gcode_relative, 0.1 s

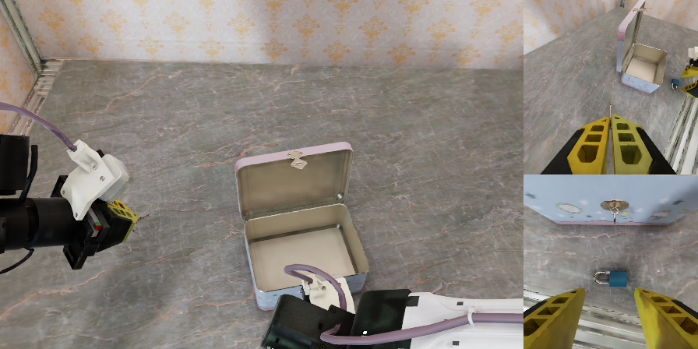R 115 -85 34, 32 8 -94, 27 -96 1, 60. L 231 193 170, 50 -60 -62, -77 -64 0, 0. Camera -98 -19 697, 62 6 -78, 7 -100 -2

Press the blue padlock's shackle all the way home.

T1 G91 G1 X0.6 Y0.7 Z-1.7 A0.1 B0.0 C-0.1 S60.0
T2 G91 G1 X0.0 Y0.0 Z0.0 A0.0 B0.0 C0.0 S0.0
